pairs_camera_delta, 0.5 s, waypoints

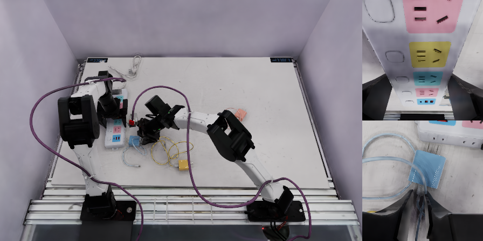R -164 87 1048, -75 50 43, -21 -80 56, 16. L -292 18 1094, 5 50 86, 100 -8 -1, 80. Camera 962, -3 -52 -86

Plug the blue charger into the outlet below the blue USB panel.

R: position x=-34 y=+37 z=-55 rotation rx=+3.5 ry=+4.5 rz=+11.8 grip=-4 | L: position x=-1 y=+1 z=-1 rotation rx=-0.6 ry=+0.4 rz=-0.3 grip=-17
